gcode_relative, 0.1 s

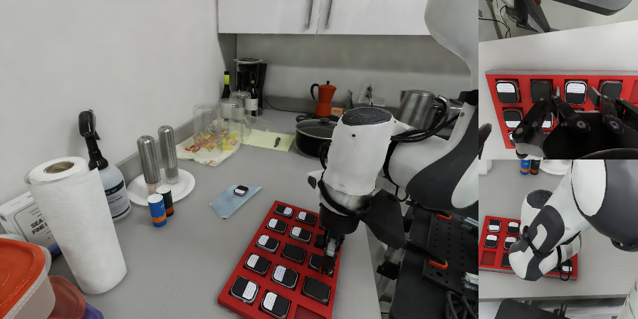R 321 242 35, -1 -1 -100, -24 97 0, 56. Camera 248 645 483, 56 -67 -48, -76 -65 2

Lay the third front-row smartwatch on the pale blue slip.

G91 G1 X0.3 Y0.3 Z-0.2 A0.0 B0.0 C0.0 S55.5
